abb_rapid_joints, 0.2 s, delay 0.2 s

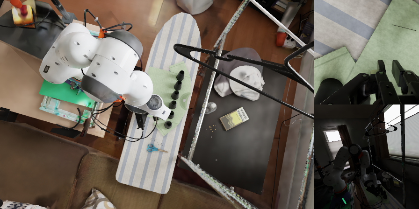R joints -11 37 -2 -149 -17 185 -27, 368 -60 188, -3 1 -100, -51 86 2, 15. Camera 435 -202 1425, -5 15 -99, 95 30 0
MoveAbsJ [-11.1,37.4,-1.7,-149.0,-16.9,185.3,-27.2], vmax, fine, tool0;
g_MoveTo 14.7;

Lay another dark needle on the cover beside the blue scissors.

MoveAbsJ [0.6,36.8,-3.4,-150.7,-17.5,188.4,-28.0], vmax, fine, tool0;
g_MoveTo 21.0;
